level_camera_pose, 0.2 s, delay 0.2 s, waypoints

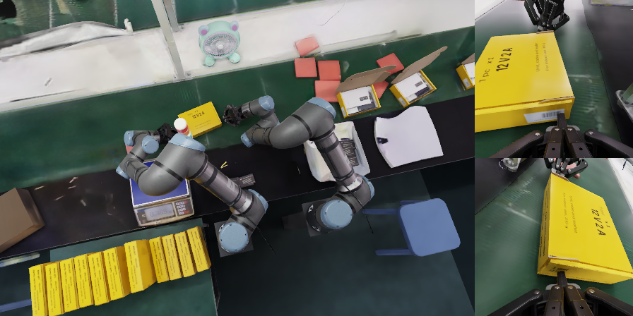R -70 1459 601, -76 64 -3, -39 -42 82, 0. L -276 1455 493, 73 64 24, 31 0 -95, 0. Camera 1485, 1 97 25, 100 -1 0
R482865400424564497461458582000 L431864373573564524531500405000

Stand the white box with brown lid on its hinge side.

R480855398430570484461483591000 L429856374573564524532500405000
